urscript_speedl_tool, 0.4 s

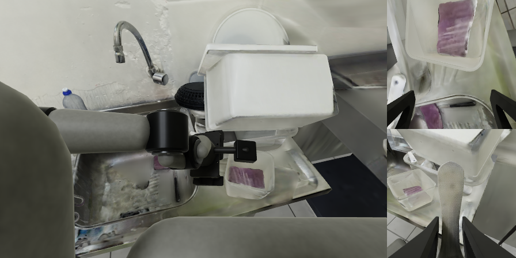R 424 334 203, -61 32 73, 77 0 64, 25. L 62 424 276, 40 88 26, -8 32 -94, 81. Base. Camera 576, 0 73 69, 100 0 0

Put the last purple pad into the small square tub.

speedl(in_tool([0.000, 0.000, 0.000, 0.00, 0.00, 0.00]), a=5) # right
rq_move(255) # right
speedl(in_tool([-0.249, -0.083, 0.015, 0.07, 0.15, -0.47]), a=5) # left
rq_move(10) # left
set_base([0.000, 0.000, 0.002])
